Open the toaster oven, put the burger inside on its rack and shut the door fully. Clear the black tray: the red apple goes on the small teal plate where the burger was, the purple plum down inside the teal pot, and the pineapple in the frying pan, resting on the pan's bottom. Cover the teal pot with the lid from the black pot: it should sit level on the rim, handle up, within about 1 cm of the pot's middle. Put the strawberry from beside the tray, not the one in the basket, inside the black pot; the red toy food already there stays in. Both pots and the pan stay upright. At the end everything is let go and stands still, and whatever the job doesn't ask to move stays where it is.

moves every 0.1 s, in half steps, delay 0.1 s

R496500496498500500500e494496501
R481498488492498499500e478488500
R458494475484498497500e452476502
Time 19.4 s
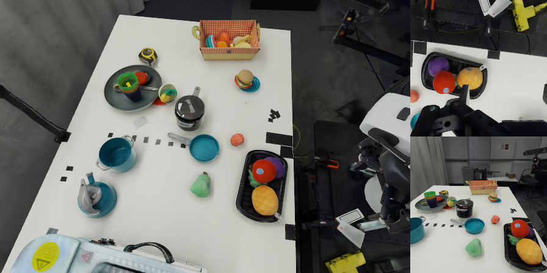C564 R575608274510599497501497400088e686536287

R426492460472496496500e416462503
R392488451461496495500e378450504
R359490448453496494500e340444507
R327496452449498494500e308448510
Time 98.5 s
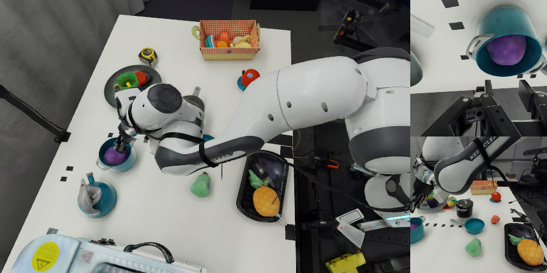C564 R431668331445582514474499403037e575578304

R594494548493538487500e539426513
R605492551493542487500e543420512
R613492553495544488500e547418512
R621492556495548488500e551416512
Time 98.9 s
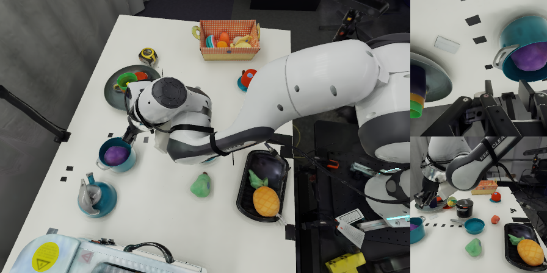C564 R440668340452585522457499410037e578572307

R625492556497550490500e553418512
R629492555497550492500e555418509
R631490553499548494500e557420507
R633490551500548496500e559422505
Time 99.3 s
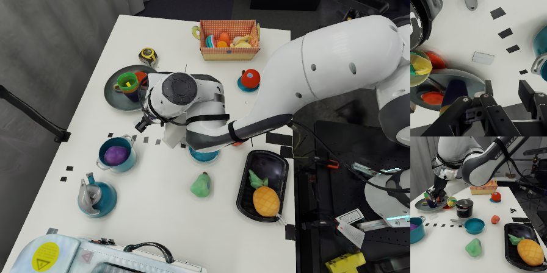C564 R454668351461586532437500422037e583565309

R631488549502546498500e558426503
R628486545502546500500e558430501
R624486542502542502500e558434499
R617484536502540504500e556438497
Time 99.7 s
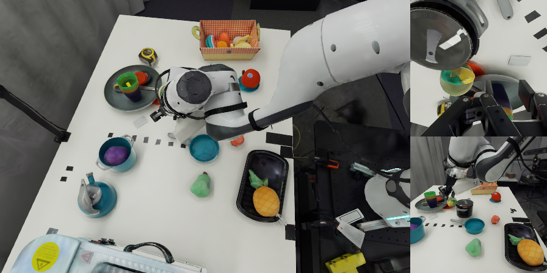C564 R468668360468585541422502437037e588558311

R609484531504536504500e554442497
R600484524504532504500e550448496
R588486517504526504500e544454494
R573486510502522504500e538460493
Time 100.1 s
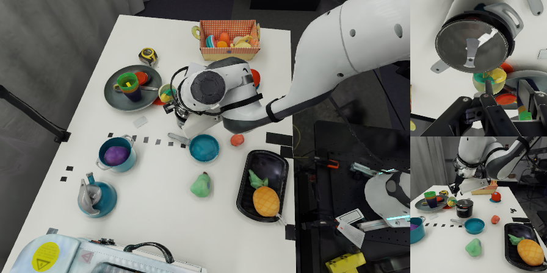C564 R479667366473583548414501449037e593553312

R561488505500516504500e531468491
R546490498500512502500e525472492
R538490497500508500500
R534490495500506500500
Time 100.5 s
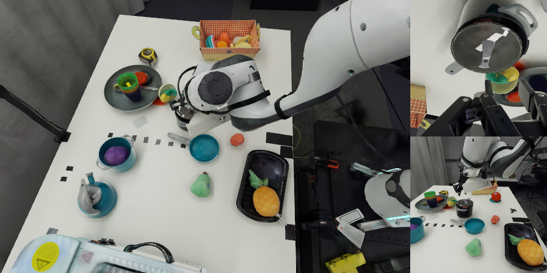C564 R482666367474583549412500453037e595552312

R532492495500506500500
R530492494500506500500
R530492494
R528492494
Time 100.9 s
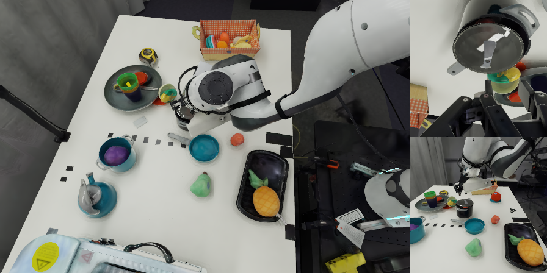C564 R483666367475583550411501454037e595551311

R522492496
R514494497
R504498500
hold
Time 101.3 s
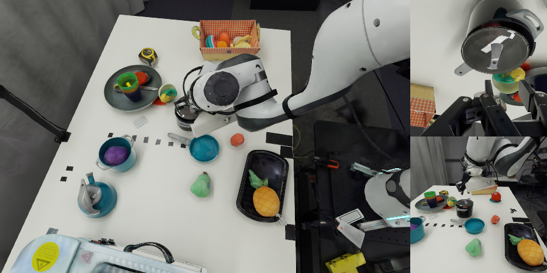C564 R487665366476583550410501456037e597549311

R494504502
R494506502
R494506502
R494506502
R494506502
R494506502
R492506501
R492504501
R492502503
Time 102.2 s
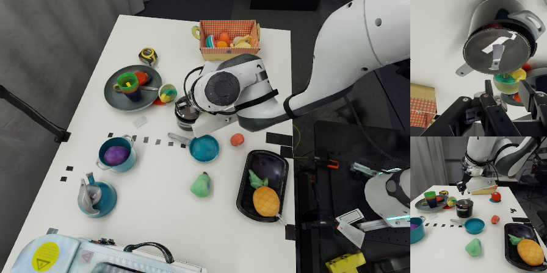C564 R487665366476583550410501456037e598549311

R492500503
R492498503
R494498502
R496498500
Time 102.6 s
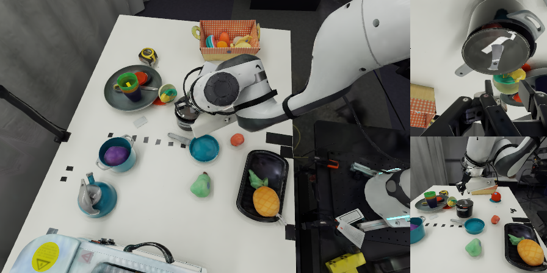C564 R486665366476583550410501456037e597549311

hold
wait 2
R497522516500504500500
R495544535500508500500
R491562541500508500500
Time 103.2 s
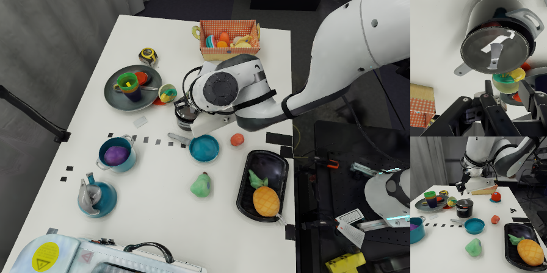C564 R486667367476583550410500457037e596551312

R490570545500508500500
R487568535
R484562525
R485540515
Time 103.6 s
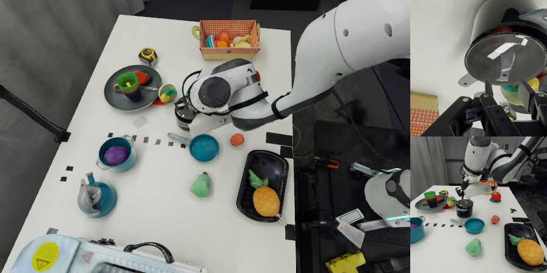C564 R486677372479584551408501460037e591556314

R489520509
R493502507
R494494504
R498492502
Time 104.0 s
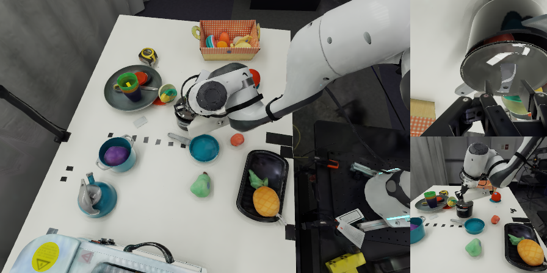C564 R484680373478583551408500460037e589559315

R502496500
R504498496502500500462
R504498496502500500462
R504498496500500500463
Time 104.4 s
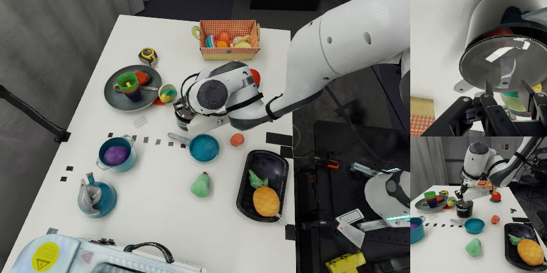C564 R484680374478583551408500460022e589559315

R506500496500500500477
R506500498500500500489
R506500499500500500489
R506500498500500500489
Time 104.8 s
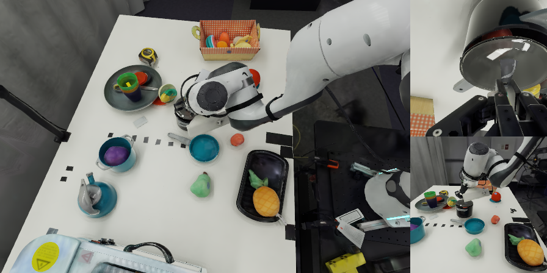C564 R484680374478583552408500460011e589559315

R506500498
R506500498
R506500498
R506500498
R502474496
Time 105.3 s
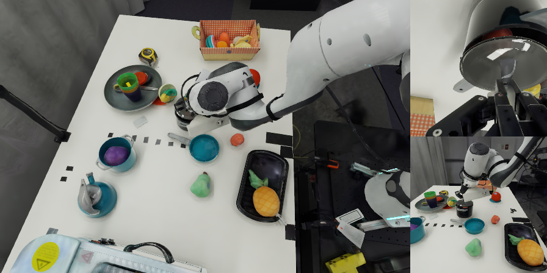C564 R484680374477583552408500460011e589559315

R499450494
R474438478500490498490
R455436462500480498490
R440444449498472496490
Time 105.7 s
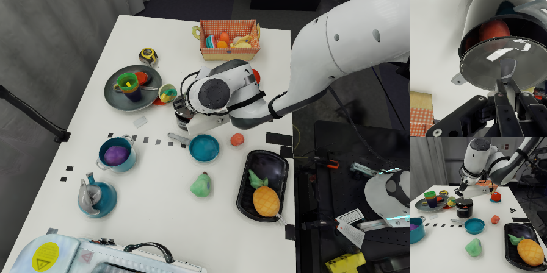C564 R481673372474582552410499456011e591557314

R429464444498466494490
R419480445498462494490
R422490456498464496490
R414498459496464498490
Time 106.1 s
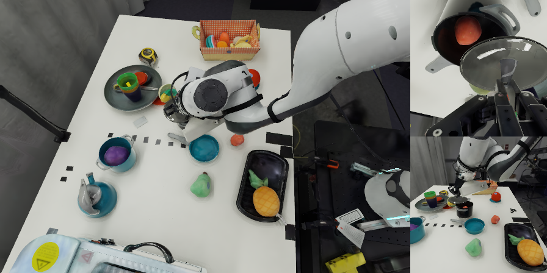C564 R473667361467582547419502441011e591556312

R406506462496464500490
R398510458494464501490
R415512473494474501490
R413512473494474501490
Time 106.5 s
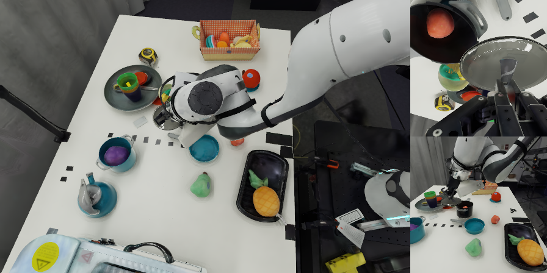C564 R464667353461582541430502428011e589558313

R407508470496470500490
R398506460496466502490
R415506473494474502490
R413508471494474502490
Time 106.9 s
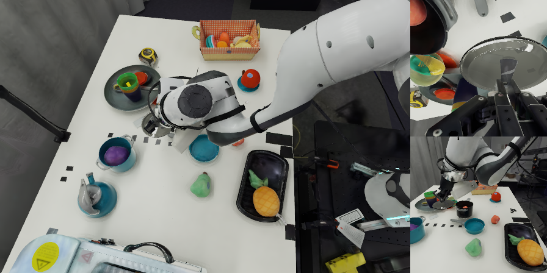C564 R454667346456582535441503419011e586563315

R409508471494472502490
R400506462494466502490
R416504477494474502490
R414506477494474502490
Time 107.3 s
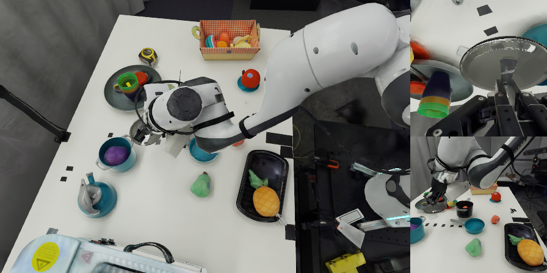C564 R445667338451582528455503411011e582569316

R412506475494474501490
R409506471494472501490
R422506480494478501490
R429506488494480501490
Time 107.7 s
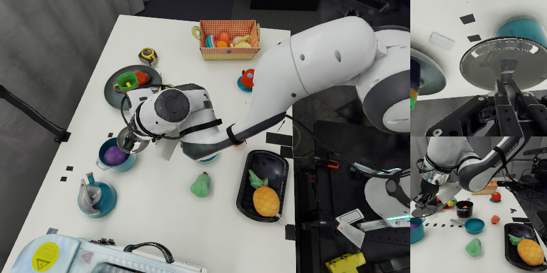C564 R435667331447582521468503405011e579577317

R437508495494484499490
R442506499492486499490
R448504502492488499490
R454504506492490501490
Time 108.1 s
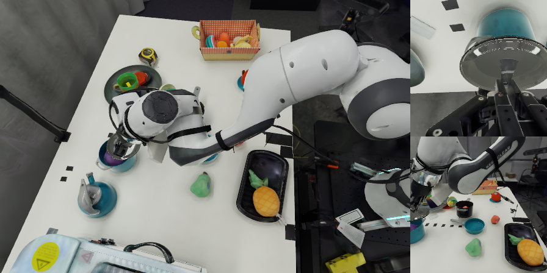C564 R429668326446582516477503403011e576584317

R461506509492492501490
R467506511494494499490
R469506513494494499490
R471506510494494499490
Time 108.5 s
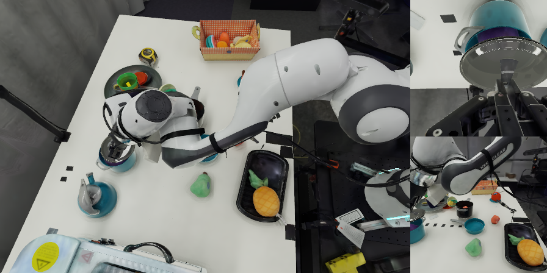C564 R425668325445582513482503402011e574588316

R471506508492494499490
R477506512492498499490
R481506518492500499490
R486506521492502499490
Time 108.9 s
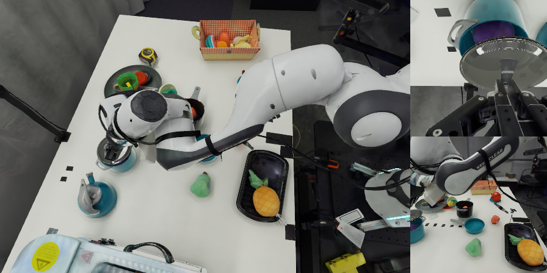C564 R423668323444582511485503401011e573591315

R490506523492502499490
R492506523492502499490
R492506521494502497490
R492502521
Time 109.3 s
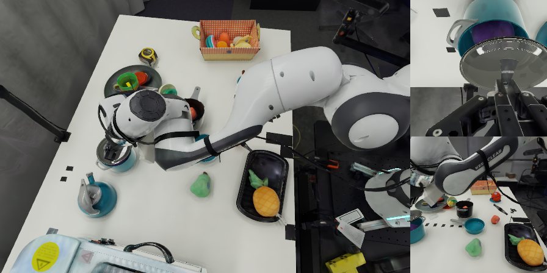C564 R423669323445583510484502401011e573593315

R490496521
R489490517
R493488511
R498490504
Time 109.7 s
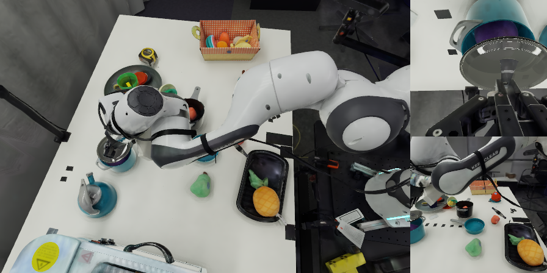C564 R421669326445583509484500401011e572596315

R502494500
R504496498
R504498498
R504500498
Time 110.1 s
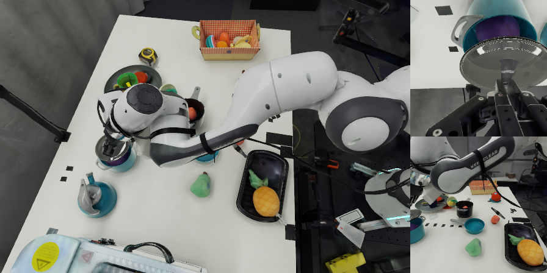C564 R421669326445583509484500401011e572596315

R504500498
R504500498
R504500498
R504500498
R504500498
R504498498
R504498500
R504498500
R504498500
R504498502
R502500504
R502500506
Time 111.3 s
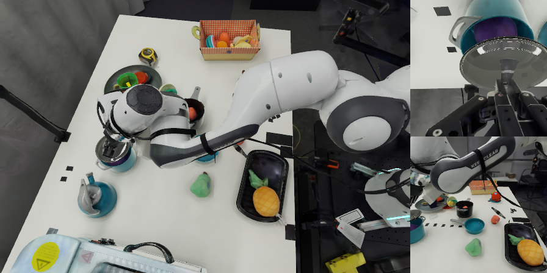C564 R421668325445583509484500401011e572596315

R491522507504500500490
R478542506510500499490
R474554504510500499490
R470560499508500503490
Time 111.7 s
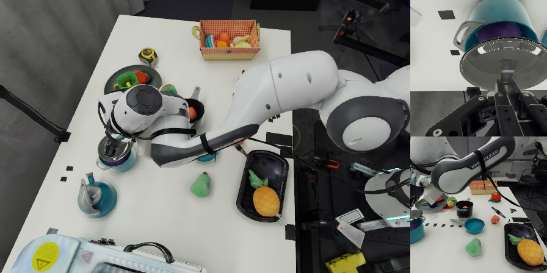C564 R422671326448584511484503401011e572597314

R470552497504500506490
R474544500502500506490
R476530504502500506490
R476520506502500506490
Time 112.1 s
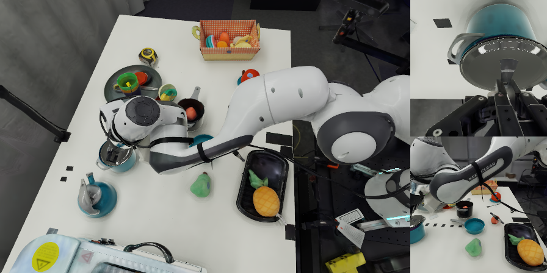C564 R421678326448585512484504401011e571603312

R478512504502500506490
R480508502502500506490
R482506500
R484506499
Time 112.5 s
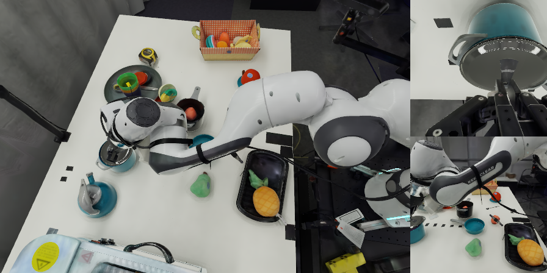C564 R420679326447584512484504401011e570606311

R484506499
R484508499
R484504501502500506525
R485494509502502506525
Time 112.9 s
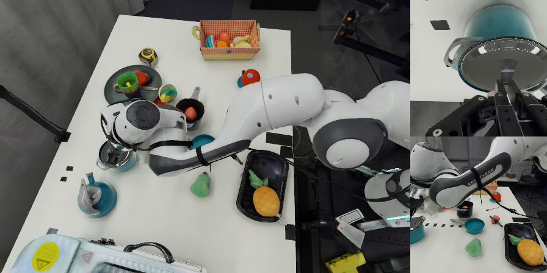C564 R420681324447584512485505401011e570608310

R489494515502502504525
R492488519502504504516
R492482521
R493482515
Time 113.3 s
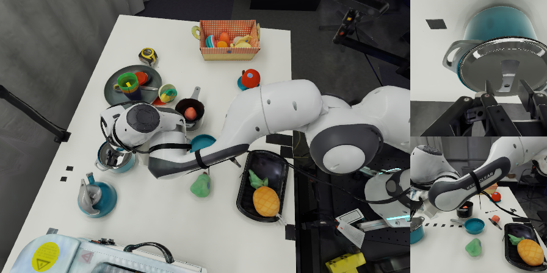C564 R419682325446584512485505401035e570610309

R495484508
R498488502
R500494498
hold
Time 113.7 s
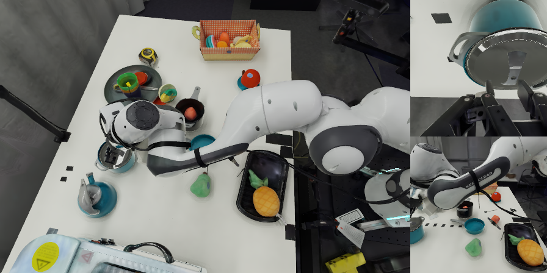C564 R418680326446583513484505401035e570611309

hold
hold
R512466499
R520434498
R550406494498500500538
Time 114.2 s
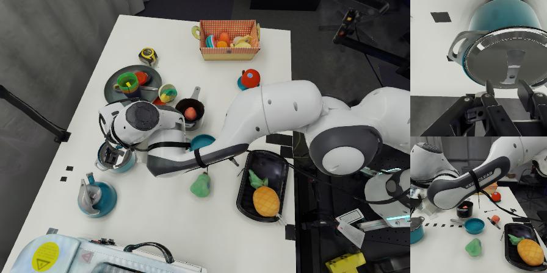C564 R418678326445583514484506401035e570607310

R580392491498500498538
R580420493498500496538
R576456496498500494526
R558488495498500496514
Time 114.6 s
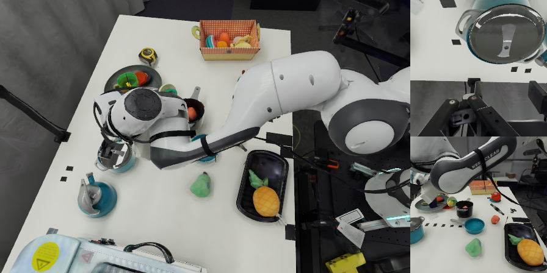C564 R423663326445582514484506402071e573592314

R539508491
R525514490
R517510491
R515504493
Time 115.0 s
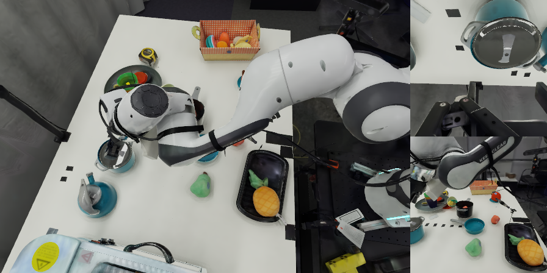C564 R426664325445583514484505401074e575585316

R514500495
R510498495
R506498496
R502500496
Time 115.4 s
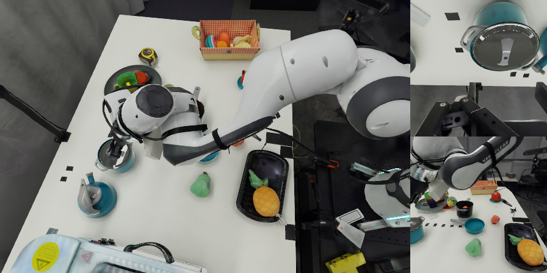C564 R428664325445583513484505401074e576583317

R498502496
R496504498
R496504500
R496502500
R496502500
R496502500
R496502500
R496502500
R496502500
R480520500499500506481
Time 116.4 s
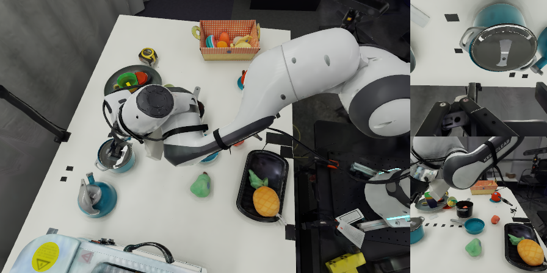C564 R428664325446583513484505401074e576583317

R464540499497500512481
R450556496496500518462
R438566497494500523477
R446550499496500518481
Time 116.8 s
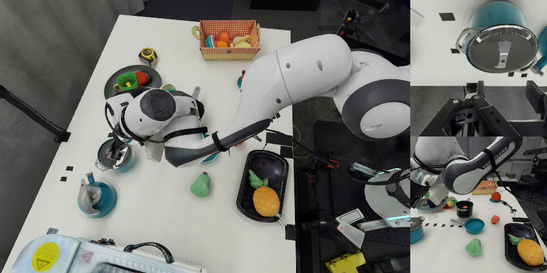C564 R425670324441580511484502401040e575588317

R458528500499500512495
R470506503503500508500
R478490502504500506500
R484504501504500504500
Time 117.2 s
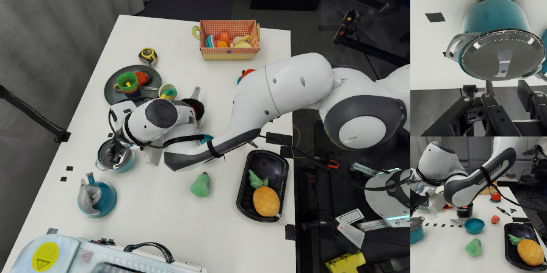C564 R421675324438578510483499401035e573597317

R488522501
R490530499
R492536499
R492536501
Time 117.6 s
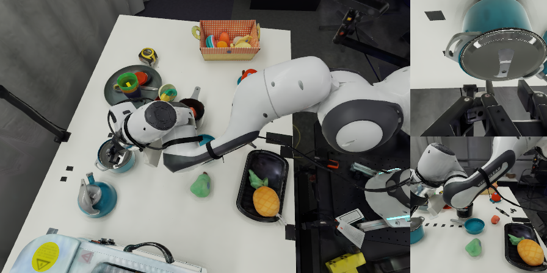C564 R421677324438578510483500401035e572598316

R492524501
R490514503
R490504501
R492500501
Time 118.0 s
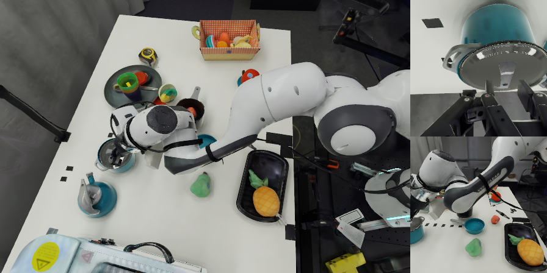C564 R421680324438578510483500401035e572601316

R492498501
R494500501
R494502501502500502464
R496504500500500502464
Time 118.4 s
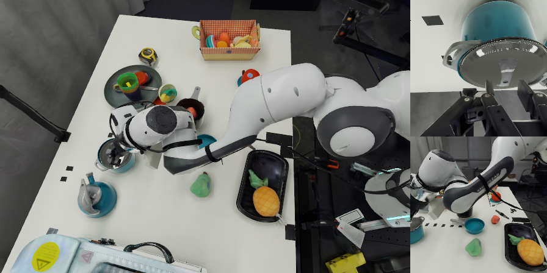C564 R420680324437577511483500401035e572602315

R498504500500500502465
R500502500500500502480
R500500500500500500489
R502500500500500500489
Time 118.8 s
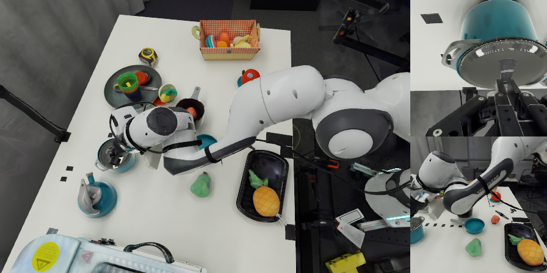C564 R419680324436576511484501401010e571602315

R502500500500500498489
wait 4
R500490500
R498480502
R494478504
R491478507
R489480507
